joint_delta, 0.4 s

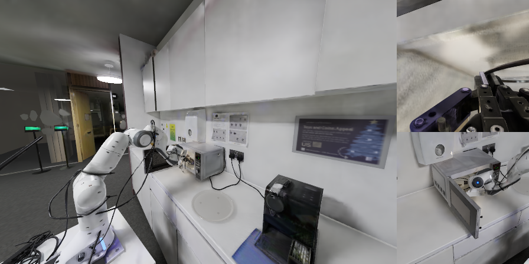R joints -3 34 7 -96 -91 146 113, 802 -24 72, 66 -49 -56, 60 80 0, 6. Camera -68 -763 562, 76 63 -14, 64 -77 -1

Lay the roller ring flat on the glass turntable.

R512386504354474488560494
